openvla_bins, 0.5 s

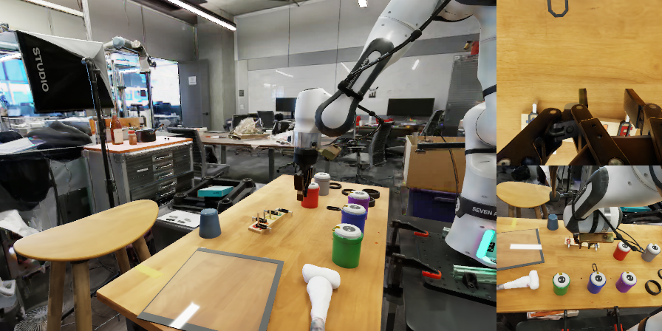R 182 102 853, -2 97 24, -48 20 -86, 36. Camera 426, -1 -97 -23

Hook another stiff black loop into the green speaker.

87 135 132 128 134 129 113
